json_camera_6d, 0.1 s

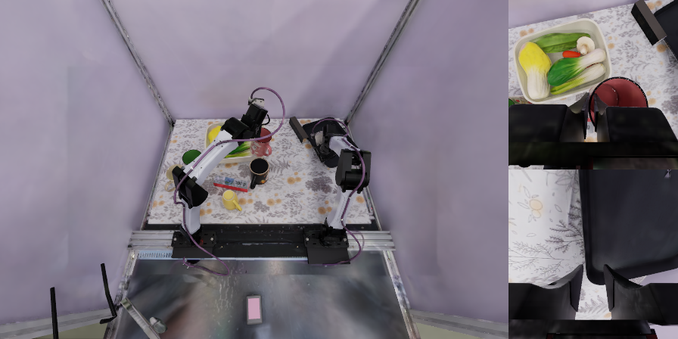R 399 -56 1108, 15 18 97, 90 -42 -6, 35. L -2 -168 883, 12 -36 93, 98 17 -7, 8. Camera 972, -1 -51 -86
{"right": {"position": [0.399, -0.056, 1.108], "rotation": [-0.401, -0.888, 0.224, 0.904, -0.423, -0.058], "gripper": 0.035}, "left": {"position": [-0.002, -0.168, 0.883], "rotation": [0.134, -0.918, -0.373, 0.983, 0.170, -0.065], "gripper": 0.008}}

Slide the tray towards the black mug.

{"right": {"position": [0.399, -0.046, 1.121], "rotation": [-0.402, -0.882, 0.246, 0.903, -0.426, -0.053], "gripper": 0.034}, "left": {"position": [-0.002, -0.168, 0.883], "rotation": [0.134, -0.918, -0.373, 0.983, 0.170, -0.065], "gripper": 0.001}}
